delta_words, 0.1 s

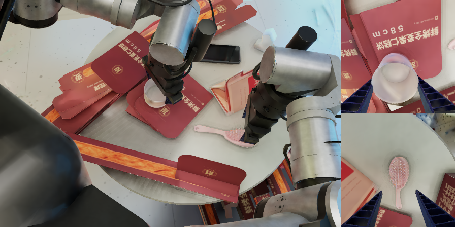R 192 694 285, -5 100 2, -21 1 -98, 67. L -33 677 390, -11 99 12, 57 16 -81, 77. Camera 765, 0 90 43, 100 0 0

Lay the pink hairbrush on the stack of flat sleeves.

R right 5 near 3 ccw 1 tipright 1 open 1 L right 1 down 3 near 2 tipaway 0 close 2
